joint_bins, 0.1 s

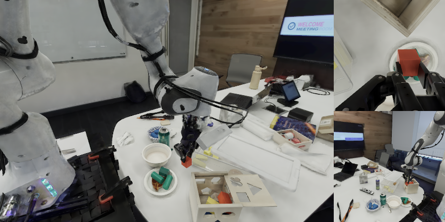R joints -42 23 22 -139 -10 155 -111, 445 -127 189, -4 10 -99, -99 -13 3, 28. Camera 133 -493 636, 46 76 -46, 85 -52 0

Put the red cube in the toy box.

124 131 128 134 128 123 118 0
